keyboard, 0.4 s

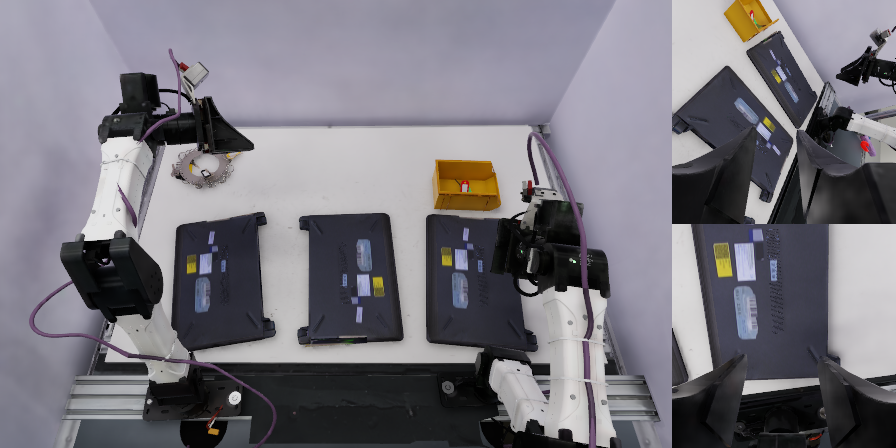R 321 743 365, 11 81 58, 98 0 -18, 60. L -194 614 570, 93 23 30, 37 -74 -57, 36. Camera 950, -2 85 53, 100 3 0

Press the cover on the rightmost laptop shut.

R> f1 s1
